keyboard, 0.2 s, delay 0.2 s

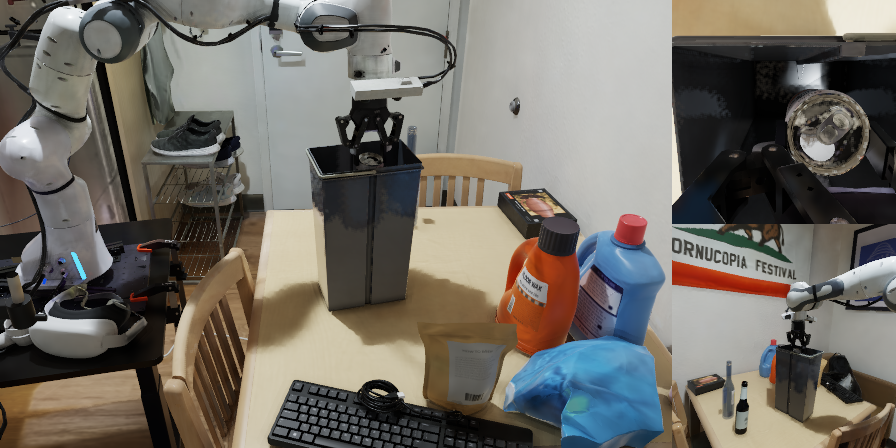R 68 500 1126, 1 99 -13, -97 -2 -24, 54. Camera 850, 0 50 86, 100 1 0

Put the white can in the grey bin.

> d2 f36 s3 x1
